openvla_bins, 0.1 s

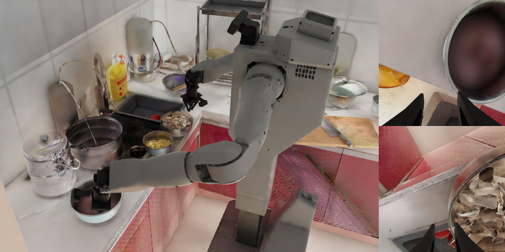R 4 -94 2121, -7 78 62, -72 39 -57, 21. L -337 303 1440, -27 60 75, -12 -80 59, 37. Camera 1434, 0 -83 -56

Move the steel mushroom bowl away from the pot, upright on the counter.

135 122 120 125 124 131 61 128 128 128 128 128 128 106
